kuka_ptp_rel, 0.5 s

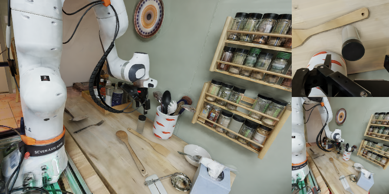R joints -7 0 10 -148 -9 160 21, 495 24 156, 19 -5 -98, 19 98 -1, 88. Camera -96 -520 570, 69 62 -37, 71 -68 18

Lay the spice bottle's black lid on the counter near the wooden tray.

PTP_REL {A1 -0.06, A2 0.36, A3 -0.02, A4 0.03, A5 -0.25, A6 0.27, A7 0.20}
